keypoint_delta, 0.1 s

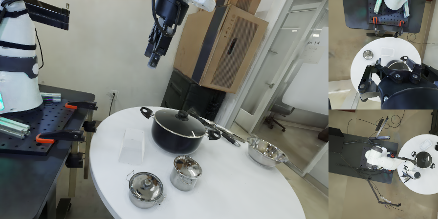R -26 61 461, -15 98 13, -23 -17 96, 88. Camera 411, 11 37 92, 96 -28 0

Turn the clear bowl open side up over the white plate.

R505537487475504522527490525
